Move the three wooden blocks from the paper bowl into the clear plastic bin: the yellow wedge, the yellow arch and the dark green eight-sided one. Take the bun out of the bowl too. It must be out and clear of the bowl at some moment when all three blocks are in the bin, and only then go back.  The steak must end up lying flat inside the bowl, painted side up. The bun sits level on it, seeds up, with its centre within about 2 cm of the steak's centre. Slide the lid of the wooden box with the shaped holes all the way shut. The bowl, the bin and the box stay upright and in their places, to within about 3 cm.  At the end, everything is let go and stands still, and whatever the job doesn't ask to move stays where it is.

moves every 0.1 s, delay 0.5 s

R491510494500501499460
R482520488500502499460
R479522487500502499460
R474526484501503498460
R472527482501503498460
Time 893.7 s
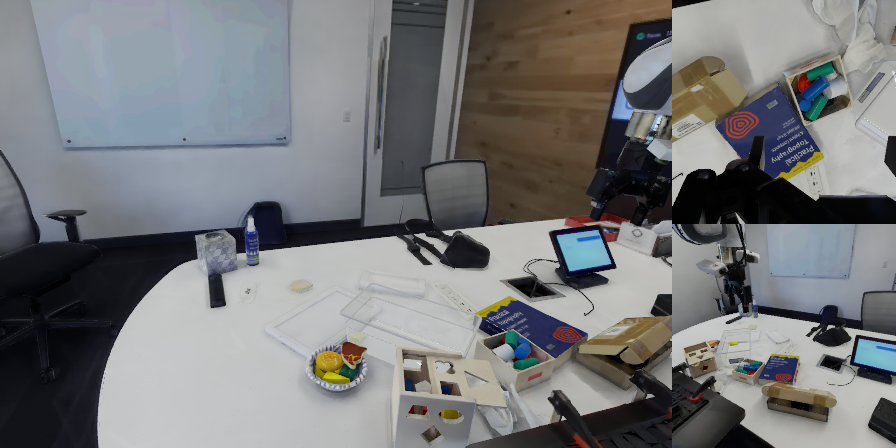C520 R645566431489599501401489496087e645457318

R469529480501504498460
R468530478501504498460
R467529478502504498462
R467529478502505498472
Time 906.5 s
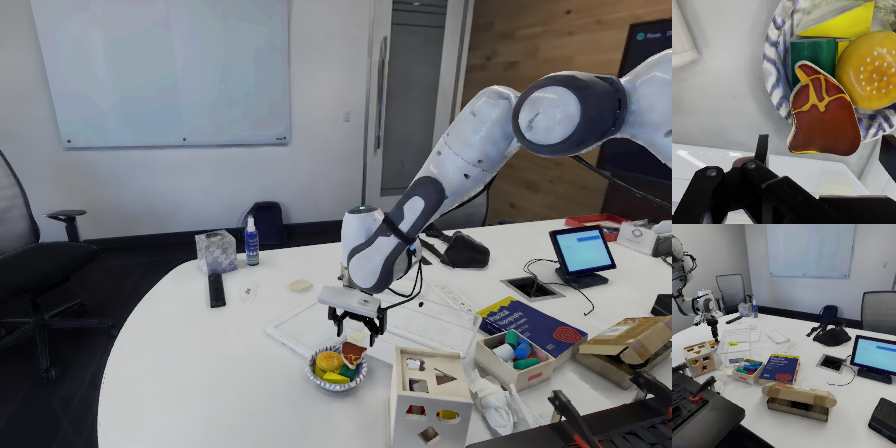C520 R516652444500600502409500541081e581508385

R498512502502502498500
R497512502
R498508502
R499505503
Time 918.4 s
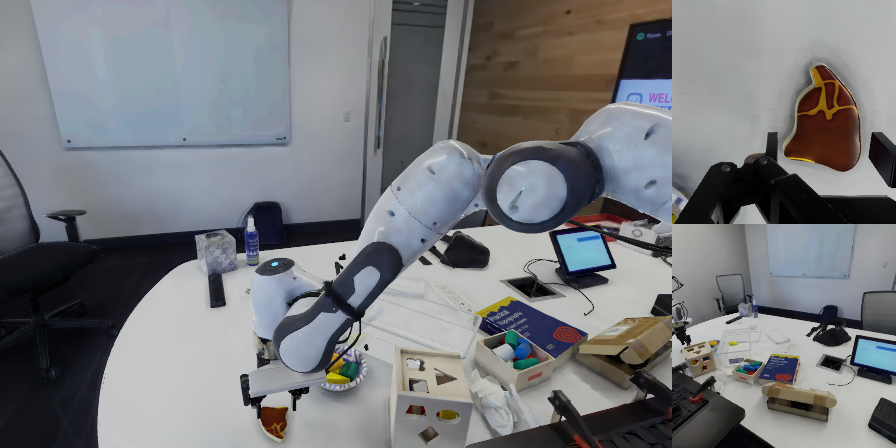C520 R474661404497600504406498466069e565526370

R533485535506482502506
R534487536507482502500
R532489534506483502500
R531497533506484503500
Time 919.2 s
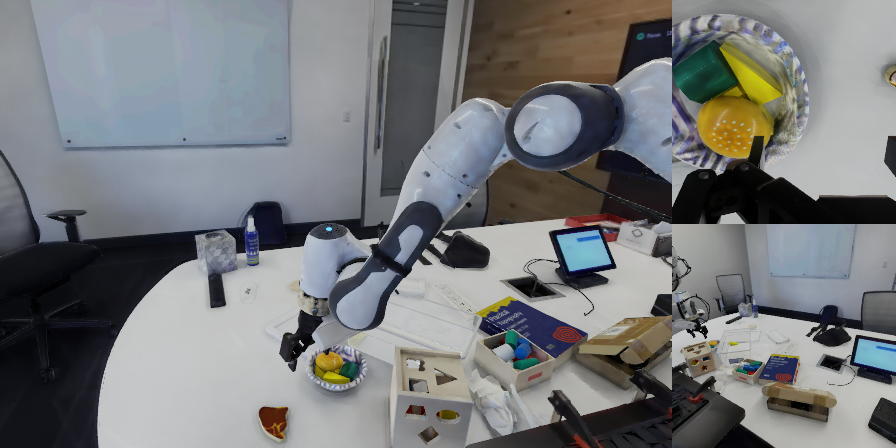C520 R490652427487598513425499434087e576512380

R506514510501495501500
R501515506501497501500
R498514505
R497513506
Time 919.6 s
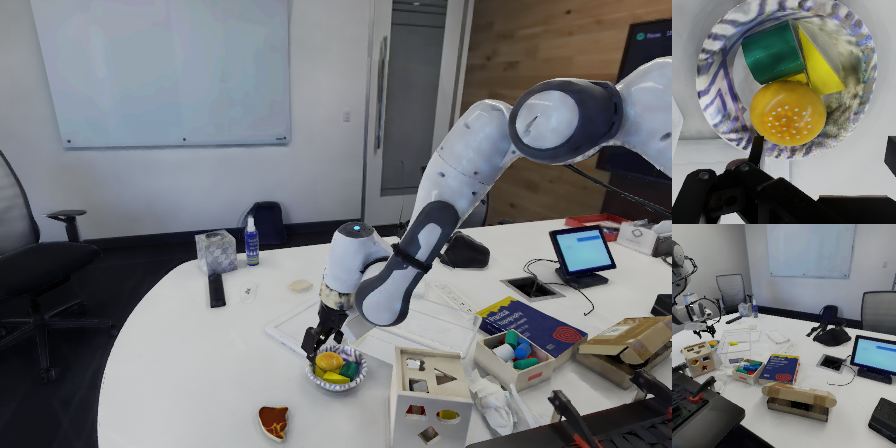C520 R498653436482597515435500424087e580512385

R497512509501499501500
R497509511
R497507511
R496505511
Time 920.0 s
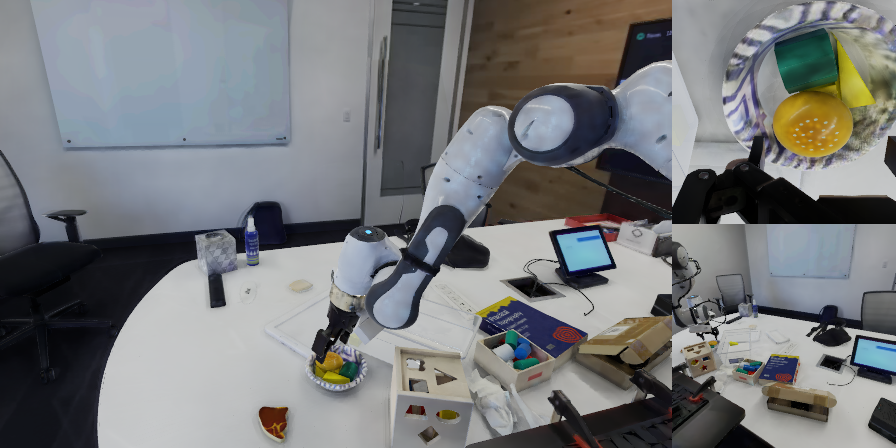C520 R501656437481597515439500421087e582513388

R496504510
R496504510
R496504509
R496506509
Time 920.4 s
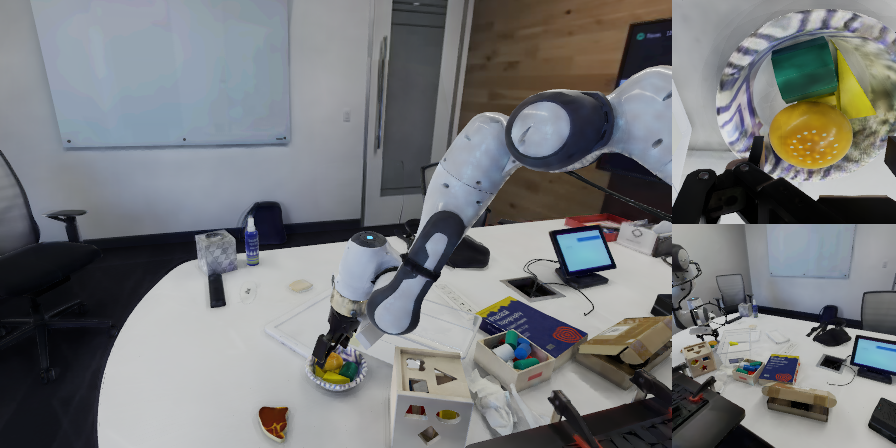C520 R501659436480597514439499420087e582515388

R496508507
R498507505
R499504503
R499502502
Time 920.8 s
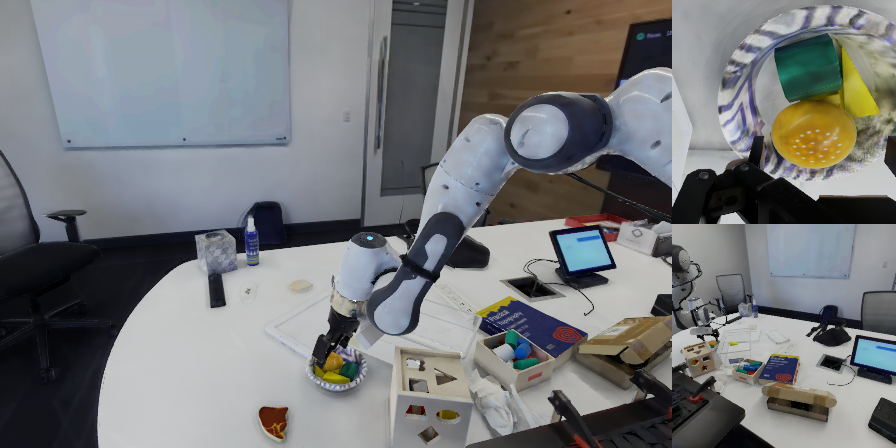C520 R501659437480597515439499420087e582516388

hold
hold
hold
hold
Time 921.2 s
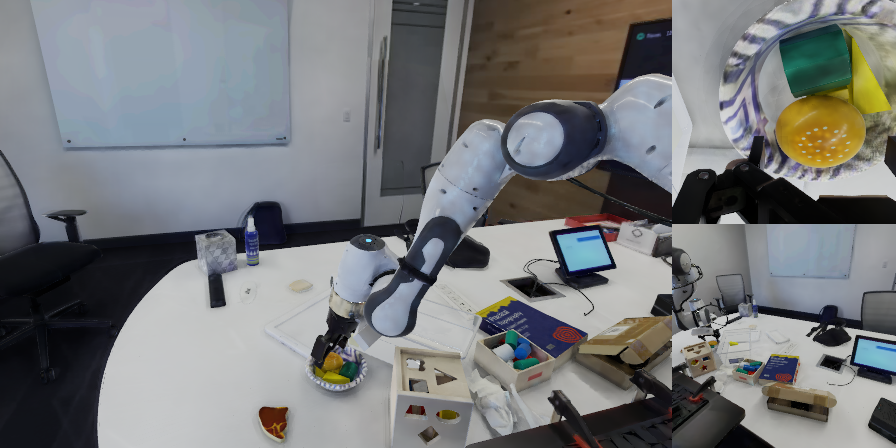C520 R500661439480597515439499420087e581518389

hold
hold
R502503499498495496491
R504506498495491492491
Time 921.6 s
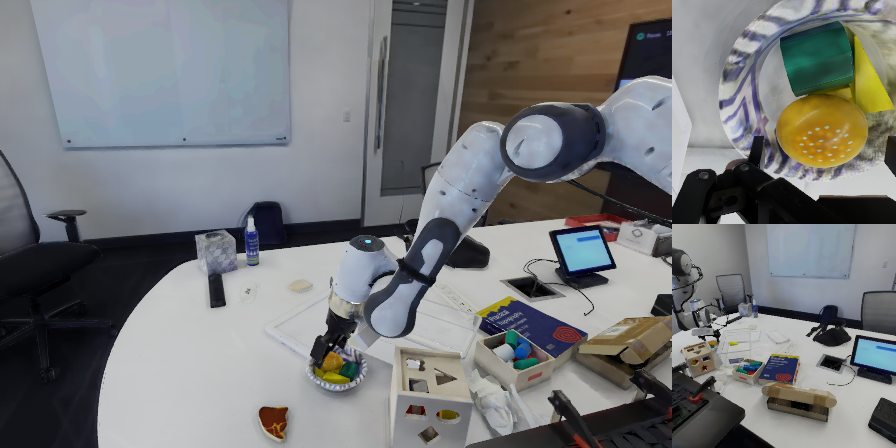C520 R499661439479597515439500420087e582519389

R504506498494491491493
R502507500495494494500
R501508500497497497500
R500511498
R500509496
R499506496
R499502497
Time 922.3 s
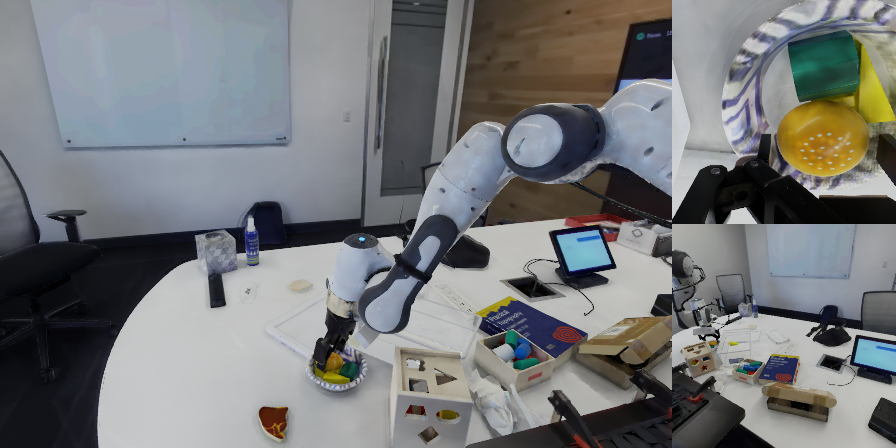C520 R501662439485598511446501416078e583520391

R499500498
R499500498
R500500498
R500500497
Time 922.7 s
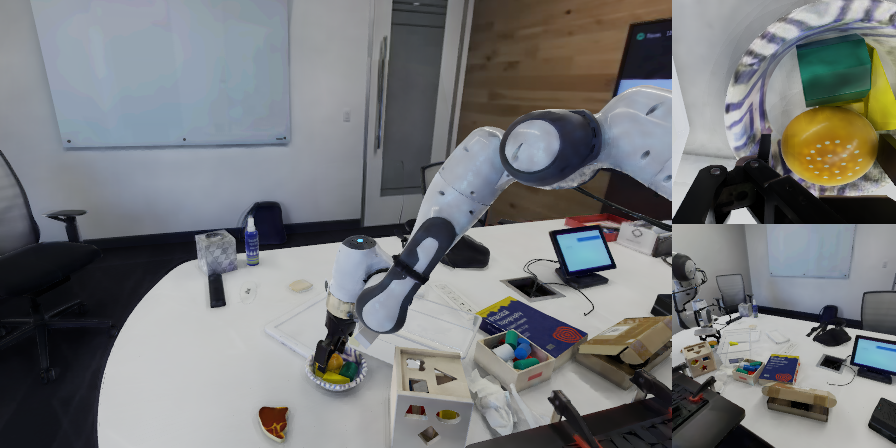C520 R501665439485598510447500415078e583522392

hold
hold
hold
hold
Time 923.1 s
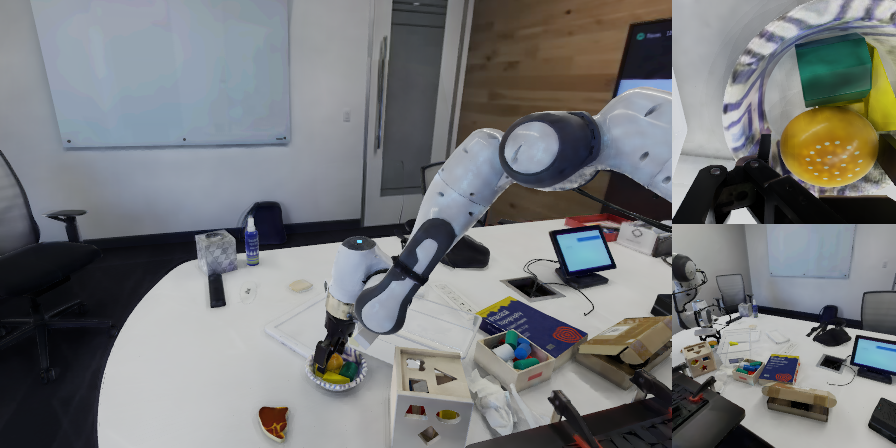C520 R500665439485598510447500415078e583523392

hold
hold
hold
R500500500500501500460
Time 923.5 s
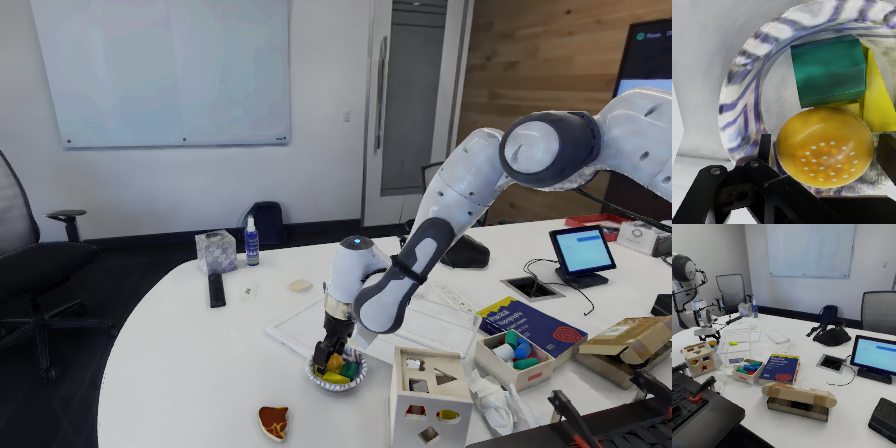C520 R500665439486599509447500415078e583523392

R500500500500501500460
R500500500500501500460
R500500500500501500460
R500500500500501500460
R500500500500501500460
hold
